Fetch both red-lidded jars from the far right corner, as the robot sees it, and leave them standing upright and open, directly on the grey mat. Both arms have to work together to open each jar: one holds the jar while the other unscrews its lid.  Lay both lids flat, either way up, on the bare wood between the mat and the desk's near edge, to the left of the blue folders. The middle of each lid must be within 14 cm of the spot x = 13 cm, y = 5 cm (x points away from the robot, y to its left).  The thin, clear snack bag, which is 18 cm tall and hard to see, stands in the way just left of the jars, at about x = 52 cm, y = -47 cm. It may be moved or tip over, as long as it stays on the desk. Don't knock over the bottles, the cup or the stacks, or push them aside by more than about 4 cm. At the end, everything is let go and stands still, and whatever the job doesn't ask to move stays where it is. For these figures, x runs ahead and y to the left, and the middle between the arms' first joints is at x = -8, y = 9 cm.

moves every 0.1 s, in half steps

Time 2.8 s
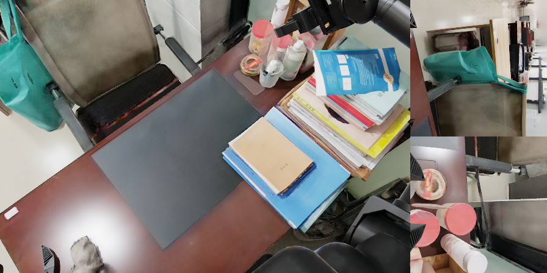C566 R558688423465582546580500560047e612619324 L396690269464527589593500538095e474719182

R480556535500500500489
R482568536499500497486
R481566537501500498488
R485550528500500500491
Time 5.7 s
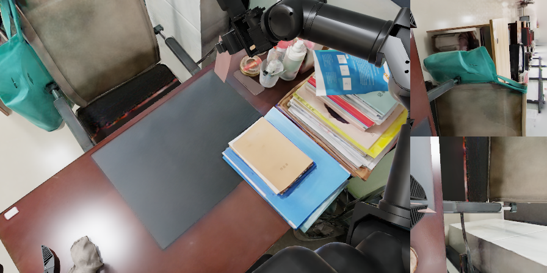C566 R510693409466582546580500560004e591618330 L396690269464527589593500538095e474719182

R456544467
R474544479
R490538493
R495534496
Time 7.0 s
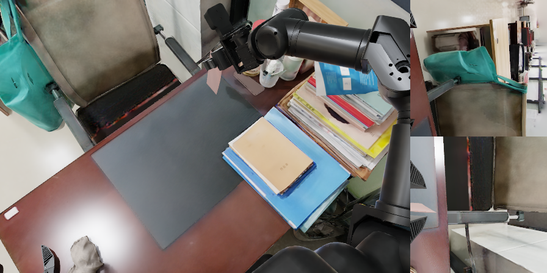C566 R505703405465582545580500560032e588621332 L396690269464527589593500538095e474719182

hold
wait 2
R504486495
R508472493
R520440489502502501540
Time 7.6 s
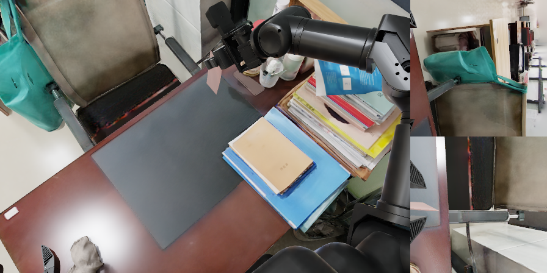C566 R507700404466582545580500560037e591620331 L396690269464527589593500538095e474719182

R532420488504506502540
R554438522508516506540
R573468551512524508524
R590494568511528505512
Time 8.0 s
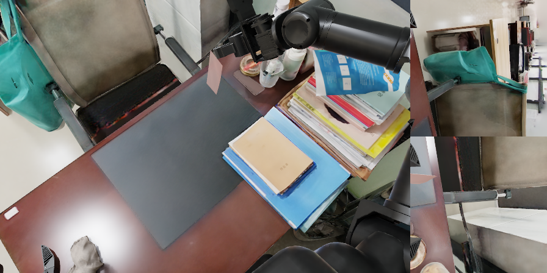C566 R519690410470578555587499549080e601619329 L396690269464527589593500538095e474719182

R587496569511528505505
R588498571513528506500
R588502571513526506500
R587518570509522504500
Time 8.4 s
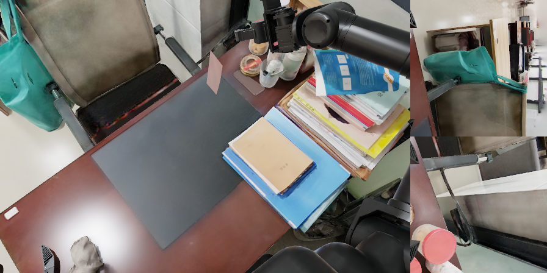C566 R537689424478571566595499532083e608624328 L396690269464527589593500538095e474719182

R585530570505520502500
R576546564504512502500
R570554558502506501500
R554548540
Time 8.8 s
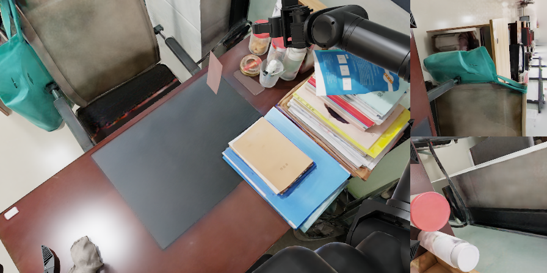C566 R551698437481570569597500525083e609628329 L396690269464527589593500538095e474719182

R534532527
R510512511
R506504505
hold
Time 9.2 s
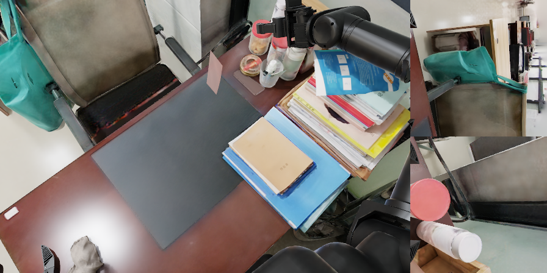C566 R554700439482570569597500525083e607630330 L396690269464527589593500538095e474719182

hold
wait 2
R498512505
R497522512
R493540525498502499500
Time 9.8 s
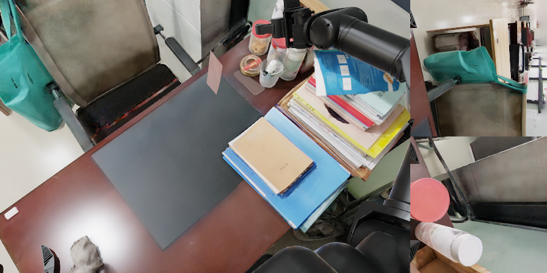C566 R553704441482570569597500525083e604631331 L396690269464527589593500538095e474719182

R490554537
R490558542
R496560542
R498542534
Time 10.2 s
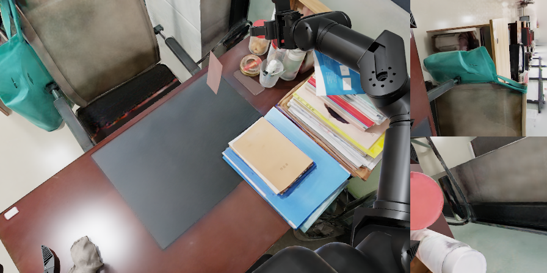C566 R551715449482570569597500525083e592637335 L396690269464527589593500538095e474719182

R500530524
R501512512498500499460
R501504503498500499460
R501496503500502500460
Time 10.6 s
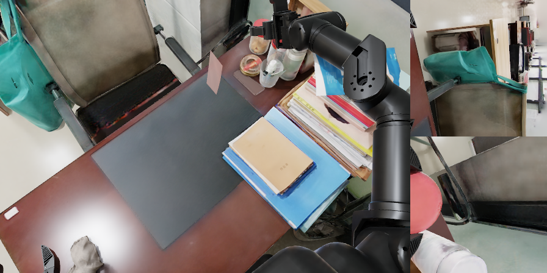C566 R551717451483571568597500525070e587641336 L396690269464527589593500538095e474719182

R500500500500500500460
R497498501499500502460
R499498502499500502460
hold
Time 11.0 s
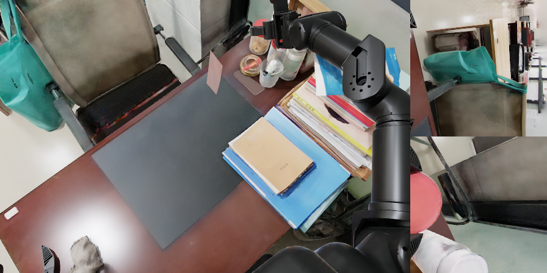C566 R551718451483571568597500525070e587641336 L396690269464527589593500538095e474719182

hold
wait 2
R496484500
R492468498
R482436496
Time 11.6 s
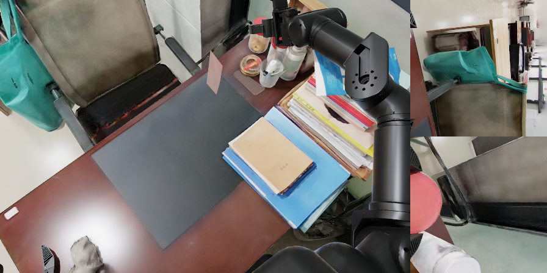C566 R550714450483572568597500525070e587638335 L396690269464527589593500538095e474719181

R476416491
R456404476 Le492496483
R443406461 Le492496479
R440420435501496503490 L497502497
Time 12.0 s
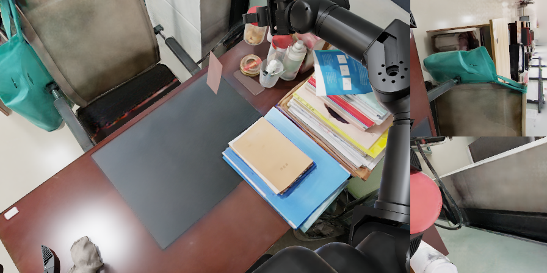C566 R542696444484571568597499524070e593629333 L396690269464527589593501538095e474718180

R444430420501494503490
R463454399501490503490
R472470388501486503490
R486486381499484502490 Le491494481
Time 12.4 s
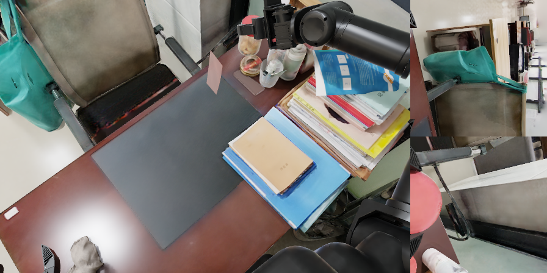C566 R536688424479571567595499530070e608625328 L396690269464527589593500537095e473718179

R487488380499482502490 Le490494478
R485492379499484502490 L510508502498504499500
R480494381502484501490 L527512517500510500500
R463498384502482501490 L552524535500520500500
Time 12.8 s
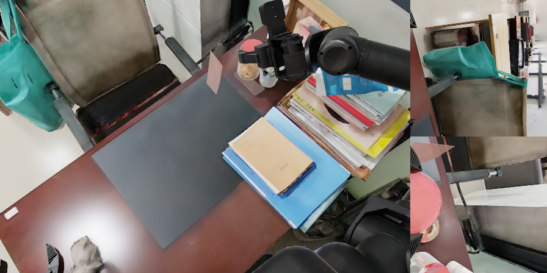C566 R533688400472571565592499540070e622631322 L399691271468527591594501533095e473718176

R452502388499484502490 L571534546501528498500
R437508398499484502490 L579538549499530497500e503492460
R425514409500484500490 L581538548499530497500e494488460
R416522415500486500490 L579540547498530499500
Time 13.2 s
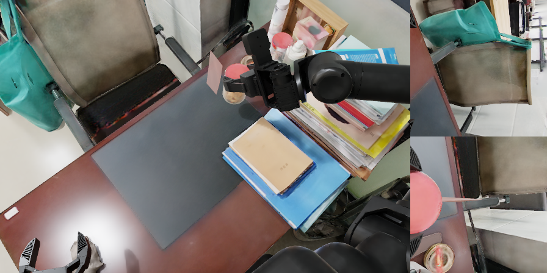C566 R520689380465570562587500549070e621630323 L415698281488527596599501512095e475717170

R412526422500486500490 L581540548499530497500
R412530424499486497490 L580538550499530497500
R411528426499486497490 L579538549499530497500
R409526425500486500490 L579538549499530497500
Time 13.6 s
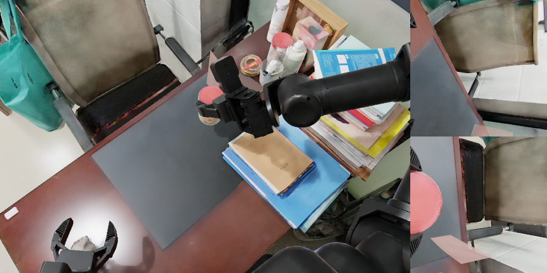C566 R503694367460571558582500557070e609625328 L429705290507528596600501493095e473716169

R411528426500488500490 L579536549501530498500
R411530426498488499490 L576536550501528498500
R410528428498486499490 L573538551499526497500
R411526431500486500490 L562534552499522497500
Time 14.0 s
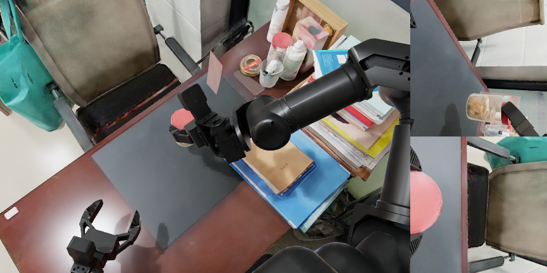C566 R484699352455571554577500564070e590622332 L445712300527528592596501472095e470716172

R411524431500488500490 L552534550501516498500
R416530433500488500490 L542534552502510496500
R419534437500488500490 L537534554500506496500
R443538456501492498490 L527534556
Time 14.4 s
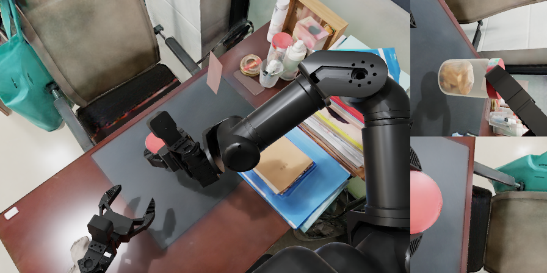C566 R467705338450571550571500571070e570624332 L455720311535529589593501463095e468717179

R464538473 L523532557
R482542487 L523530557
R489548491 L521526556e487498534
R498546499e491534505 L519520555e481494533
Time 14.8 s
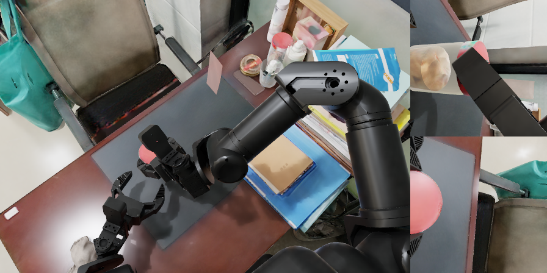C566 R461714334449571549569500572070e562630332 L460727323536529589593501462095e468717189

R502540501e496530505 L516518551
R502522501 L516514551
R501506503 L516514551
R502502501 L513512543e484492530
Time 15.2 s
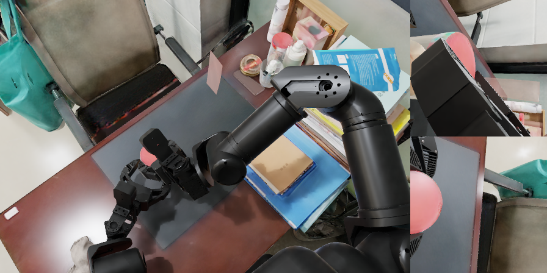C566 R461717334449571549570500572070e561633332 L465730334536528589592501462095e468717197

R502504501 L509510537e477490522
R502504501 L501506518
R502502501 L496502505
R502502501 L494500499
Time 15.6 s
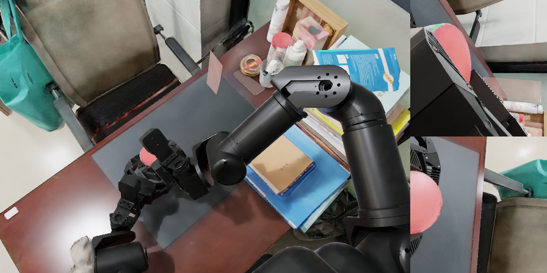C566 R461717334449571549570500572070e561633332 L466731337536529589592502462095e465716199

L492500498
L492500498
L492500498
L494500499
hold
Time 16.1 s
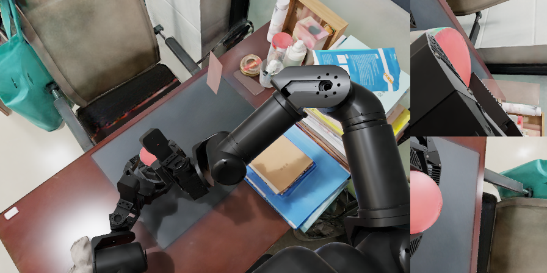C566 R461717334449571549570500572070e561633332 L466731337536528589593500463095e465716199

hold
hold
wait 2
L497500501500500500488
L495500502500500500488
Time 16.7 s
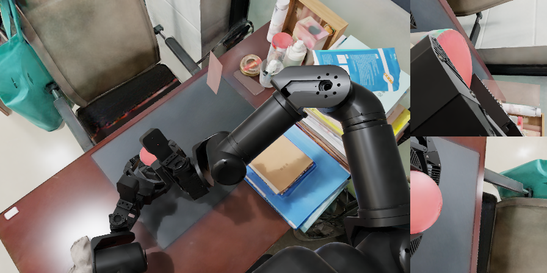C566 R461717334449571549570500572070e561633332 L465731337535528589593500463091e465716199

L495500502500500500460
L497498501500500500460e487496499
L500498500500502500460e489496499
L502500501500502500460
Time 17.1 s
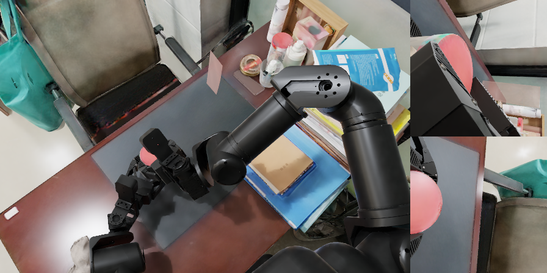C566 R461717334449571550570500572070e561633332 L464731337535528589593500463069e464715199

L502500501500500500460
L502498501500500500460
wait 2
R501502498500488500490
R501502498500478500490
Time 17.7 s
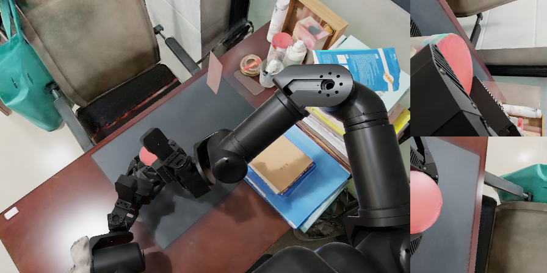C566 R461717334448570548567500574070e562633332 L464731337535528589593500463069e464715199

R501500498500464500490
R501500498500452500490 Le482492496
R502500496498446499490 Le478492494
R502500496499442497490
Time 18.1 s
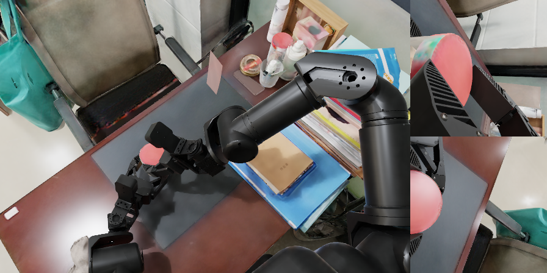C566 R460717333433570524534500594070e571628333 L464731337535528589593500463069e462714199

R502500496501440498490
R502500496500440500490
R502498496500442500490
R502498496501442498490 Le482492496
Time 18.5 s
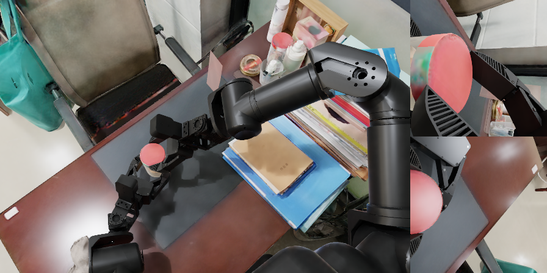C566 R461717332430571493490500599070e574626333 L465731337536528589593500463069e461714198

R502498496502440501490 Le480492495
R499498497502440501490e481522502
R499498497500444500490
R497498497500448500490 L496500500
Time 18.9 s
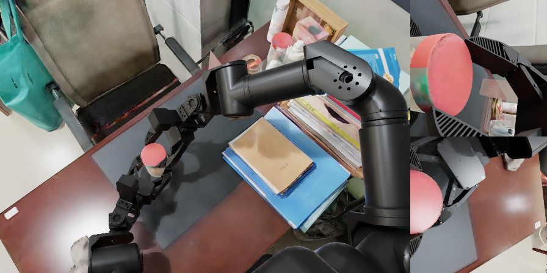C566 R462717331440571464449500586070e570629333 L465731337536528589593500462069e460714198

R496498498500462500490 L496500500
R496498498499474502490 L496500500
R496490498501486503490
R496484498 Le486494498
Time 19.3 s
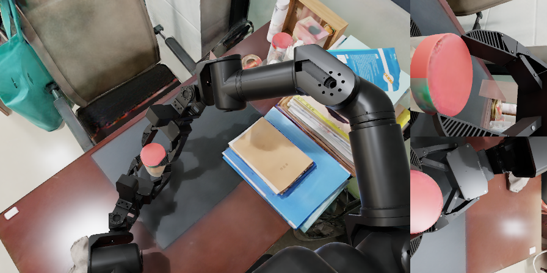C566 R461717331446571455436500577070e566631333 L465731337536528589593500463069e459713198

R497468497 Le486494496
R497456497 L498504499
R499460497
R496470498
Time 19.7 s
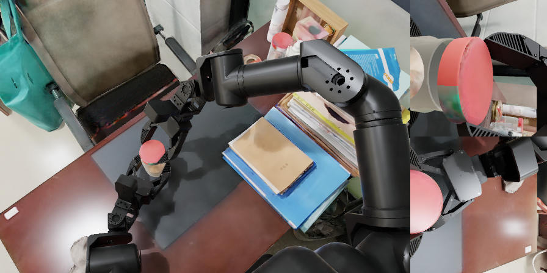C566 R462711331446571455436500577070e567628333 L464731337535528589593500463069e458713198

R495480498 L504500500
R495488496 L504500500
R495492496
R495492498
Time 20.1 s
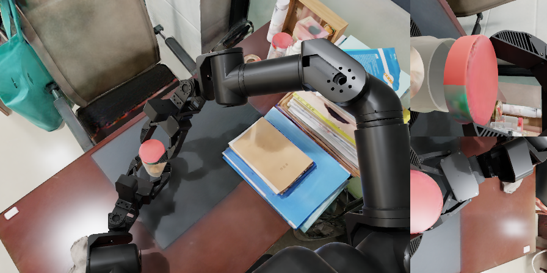C566 R462710331446571455436500577070e567627333 L464731337535528589593500463069e458713198

R495492498
R495492496
R497494497
R498496499
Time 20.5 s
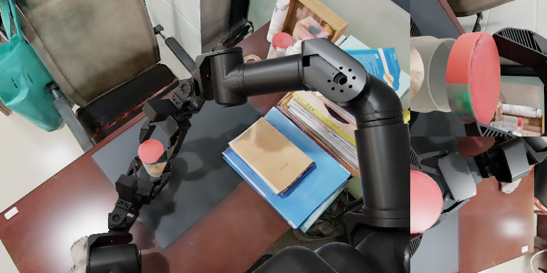C566 R461710330446571455436500577070e567627333 L465731337536528589593500463069e458713198

hold
hold
R509498489 L500500500500500500526
R519498478 L500500500500500500526
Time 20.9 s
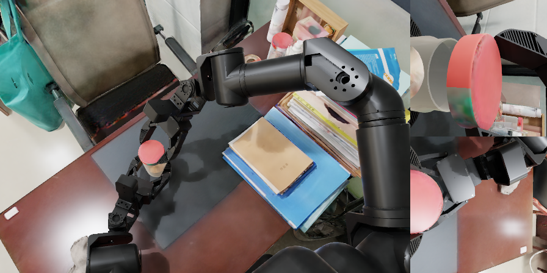C566 R462709329445570455436499577070e569626333 L465731337536528589593500463075e458713198

R540500452 L500500500500500500523
R558502432 L500502500500500500512
R569500417 L495498487
R573500412 L489494475
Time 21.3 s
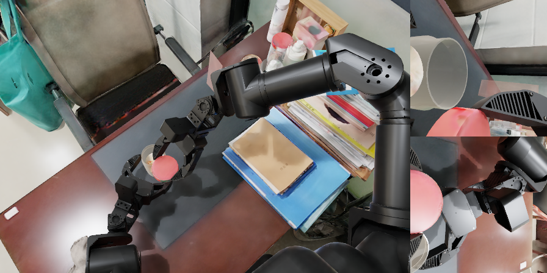C566 R473709316445571455436499577070e580622332 L464730336536528589593500463094e457712196

R574500411 L480488453
R573500408 L475484436
R572500410e571506493 L469480429
R572500410e570512492 L471478429
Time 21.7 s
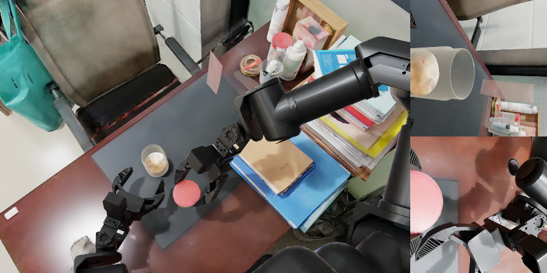C566 R486709301446571455436499577070e593620331 L460727326536528589593500463094e454711186

R561510405 L469472433
R554522402 L468468435
R540542408 L467464437
R523554416 L469464438
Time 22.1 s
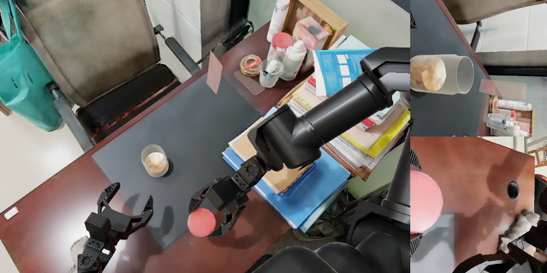C566 R496714281445571456436498577070e597624331 L453719311536527589593500463094e451707173

R506570424 L475474453
R495576429 L482484468
R490574440 L492494483
R490570449e437562513 L496500494
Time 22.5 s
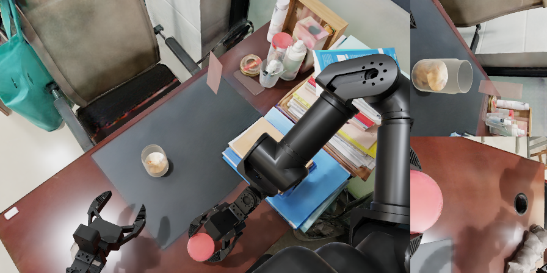C566 R495729268445571455436499577070e583631335 L449716305535528589593500463094e450704168

R495560467e459556508
R498550479
R499540493
R502536496
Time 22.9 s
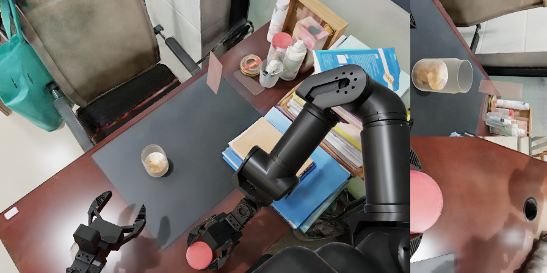C566 R494738264445570455435499576070e577639336 L450716305535528589593500463094e450704168

R503522499
R503508499
hold
hold
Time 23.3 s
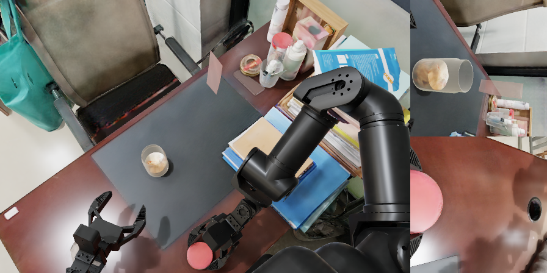C566 R494740264446571455436500576070e577641336 L450716305536528589593500463094e450704168

R500502500500500500514
R500502500500500500514
R500502500500500500512
R501502498498500499506
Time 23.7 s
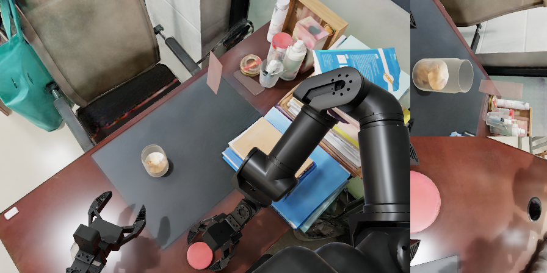C566 R494740264446571455436500576082e577641336 L450716305536528589593500463094e450704168

hold
hold
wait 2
R503486503
R505472509
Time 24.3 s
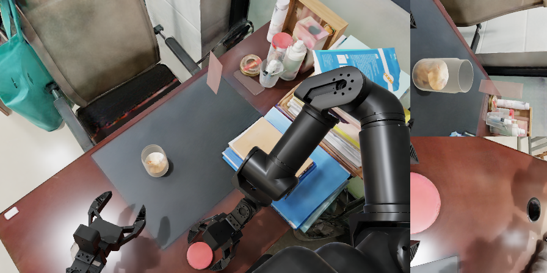C566 R494738265446570454435501576083e579639335 L450716305536528589593500463094e450704168

R512440523502502501500
R518416532503506499500
R521414556503520499493
R527422576503534499493
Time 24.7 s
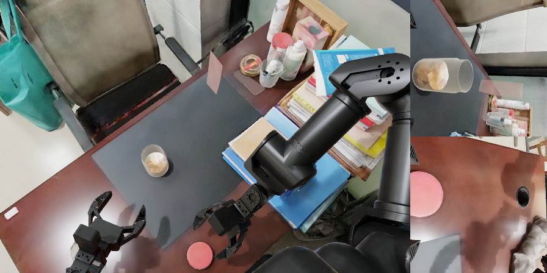C566 R498725272444572458441501581082e590630334 L450716305536528589593500463094e450704168

R533436587501542498495e637490464
R531440591501546498500e635510456
R532442594503548499500
R532440594503548499500
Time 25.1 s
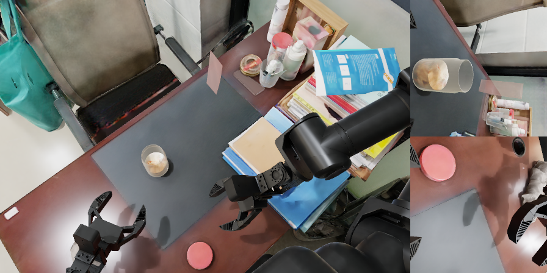C566 R506712293435574482475502597077e619632324 L450716305536528589593500463094e450704168

R530440593503548499500
R529440595503548499500
R530440597503548499500
R528442601504548500500
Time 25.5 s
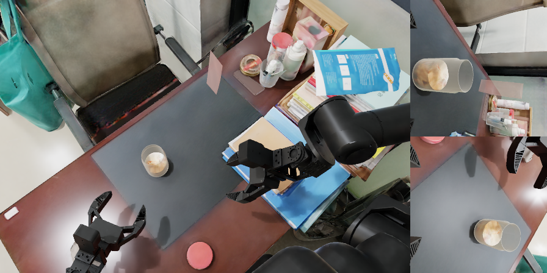C566 R514702312435576506511502599077e632640316 L450716305536528589593500463094e450704168

R529446604504550500500
R531450605504552502500
R530458606504554502500
R532464607504554500500
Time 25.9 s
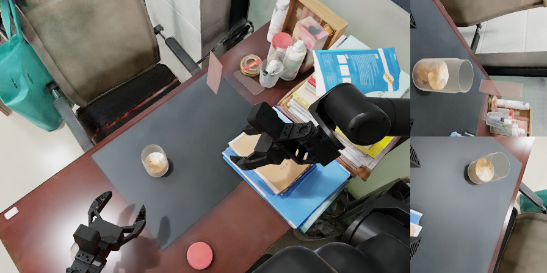C566 R521693333443576531548500588077e635644313 L450716305536528589593500463094e450704168

R531468609504556502500
R531474609504556502500
R532482607504558502500
R533488605504558502500
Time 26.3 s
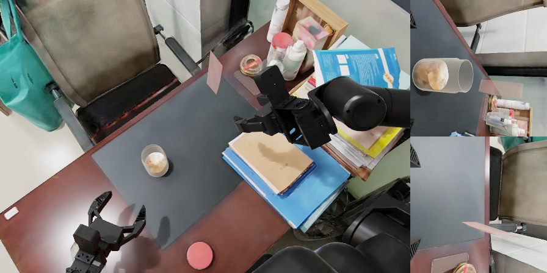C566 R527688356461574555580498560077e633641315 L450716305536528589593500463094e450704168

R533492605502558501500
R533492605502558501500
R533492605504558502500
R535494606504560502500
